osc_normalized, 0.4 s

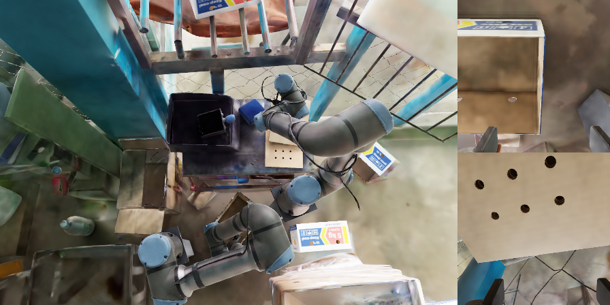R 470 -501 669, 20 -38 -90, 73 67 -12, 88. L -62 44 267, 29 18 -94, -53 85 0, 87. Camera -101 50 2031, 28 -11 -95, -36 -93 0

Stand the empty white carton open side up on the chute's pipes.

[0.000, 0.000, 0.000, 0.000, 0.000, 0.000, -1.00, 0.092, 0.003, -0.431, -0.002, -0.002, -0.011, -1.00]
